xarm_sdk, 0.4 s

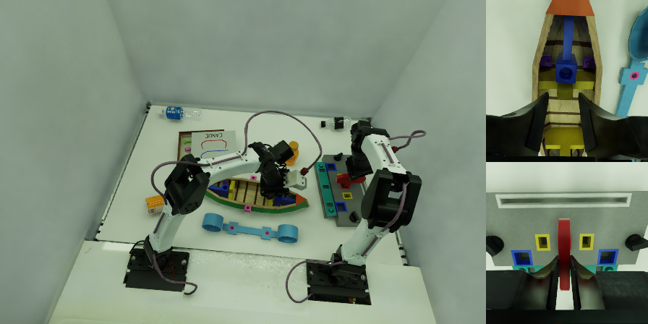R 341 -381 115, 3 -42 -91, -100 -8 0, 14. L 264 -72 85, -2 -40 -91, -100 6 0, 43. Camera -195 21 944, 56 2 -83, 7 -100 2
right.set_servo_cartesian([341.1, -381.0, 114.8, 179.9, -24.9, -85.4])
right.set_gripper_position(134)
left.set_servo_cartesian([264.3, -71.6, 85.5, -179.8, -23.9, -93.7])
left.set_gripper_position(413)

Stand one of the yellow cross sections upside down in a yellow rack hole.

right.set_servo_cartesian([341.0, -380.2, 111.7, 179.6, -24.5, -85.3])
right.set_gripper_position(0)
left.set_servo_cartesian([262.3, -73.4, 80.5, -179.8, -23.8, -94.3])
left.set_gripper_position(419)
